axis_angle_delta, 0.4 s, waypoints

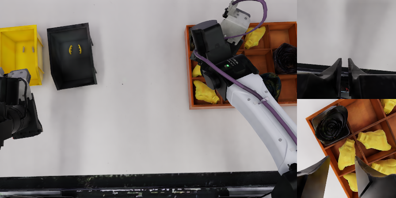R 433 -180 118, 63 -23 -74, -42 -90 -8, 47. L 228 289 125, 27 4 -96, 16 -99 0, 12. Camera 155 -8 863, 19 0 -98, 0 -100 0

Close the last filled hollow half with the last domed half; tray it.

done
